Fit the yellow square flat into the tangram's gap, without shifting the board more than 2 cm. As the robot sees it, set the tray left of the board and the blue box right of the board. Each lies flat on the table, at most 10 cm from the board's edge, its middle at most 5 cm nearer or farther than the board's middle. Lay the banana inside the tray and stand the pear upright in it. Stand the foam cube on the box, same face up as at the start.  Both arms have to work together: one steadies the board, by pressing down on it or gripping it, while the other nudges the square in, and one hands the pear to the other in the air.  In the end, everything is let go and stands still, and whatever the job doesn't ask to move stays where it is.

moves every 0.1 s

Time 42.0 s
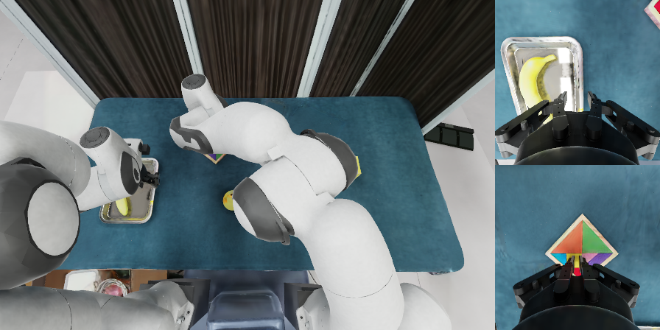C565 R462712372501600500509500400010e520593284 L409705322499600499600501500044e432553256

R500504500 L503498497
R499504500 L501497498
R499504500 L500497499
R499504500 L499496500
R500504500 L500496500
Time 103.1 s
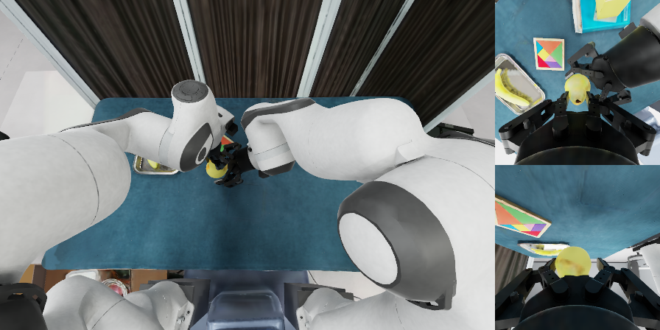C565 R471686330417556496506501400085e551560265 L472674330499600500580501439036e437548237

R547467503 L500502498
R551462503499502497500 L500501498
R551458504498504497500 L495500501
R547456504498504497500 L490499505
R544456504498504497500 L485499509
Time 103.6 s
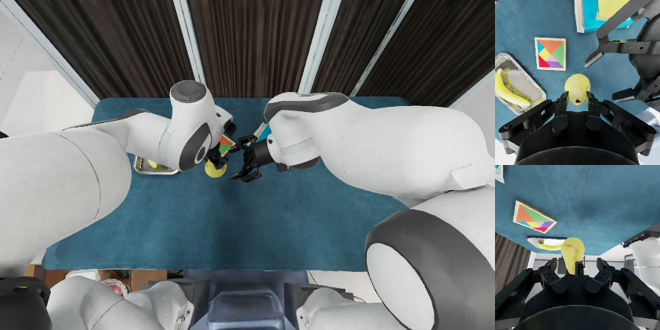C565 R485674330417555495507502400085e555554254 L470675331499600501580501440036e438548238

R537463504498504497500 L475499517
R532469504498504497500 L468500523
R527475504497504497500 L463501527
R521483504497504497500 L473501521
R517490505497504497500 L474501521
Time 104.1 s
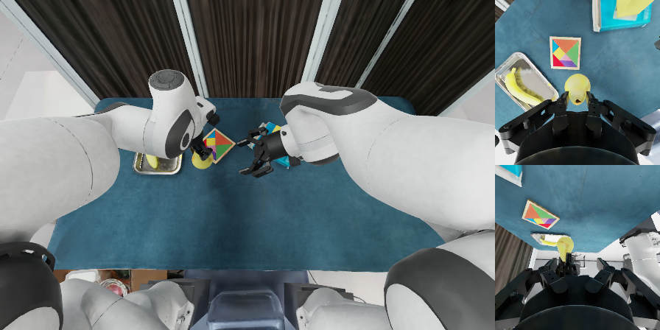C565 R492664330417555495507503400085e556551245 L458675340499600501580502440036e437549242

R514494505497504497500 L475501522
R512497505497504497500 L471501525
R512497505497504497500 L475500521
R512496506497504497500 L472501523
R511496506498504497500 L472500524
